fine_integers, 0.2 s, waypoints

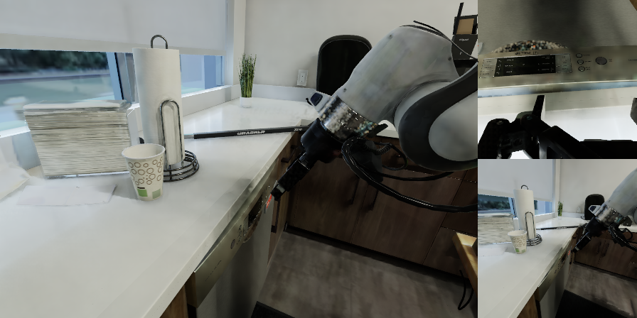R 543 36 51, 50 3 -86, 1 100 4, 85. Camera 416 469 309, 44 -80 -40, -87 -49 3
54265,3637,5120,246,26151,490,8454

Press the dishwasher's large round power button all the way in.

53383,2754,4038,-126,25008,242,8454
